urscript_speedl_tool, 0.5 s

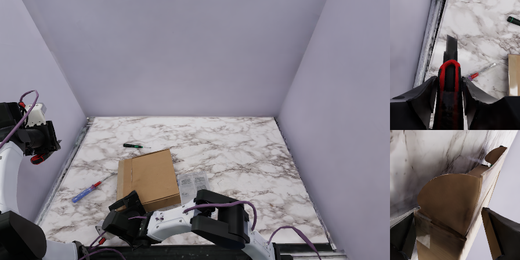R -215 758 332, -44 60 67, -34 -80 49, 80. L -502 548 444, -20 69 70, 96 0 28, 32. Camera 816, 1 71 70, 100 -2 0

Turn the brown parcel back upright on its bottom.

speedl(in_tool([-0.012, 0.033, -0.032, 0.02, 0.00, 0.00]), a=5) # right
rq_move(1) # right
speedl(in_tool([0.000, 0.000, 0.000, 0.00, 0.00, 0.00]), a=5) # left
rq_move(255) # left
